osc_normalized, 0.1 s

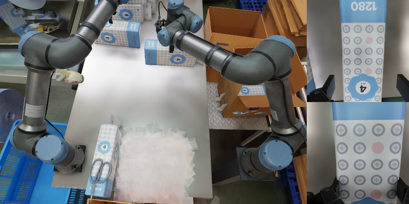R 647 -49 453, 0 0 -100, 100 -4 0, 75. L 803 307 523, 0 0 -100, -100 10 0, 88. Camera -201 27 1415, 44 2 -90, 3 -100 -1

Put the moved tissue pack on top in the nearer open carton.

[-0.002, 0.003, 0.029, 0.000, 0.000, 0.000, 0.21, 0.000, 0.000, 0.000, 0.000, 0.000, 0.000, -1.00]
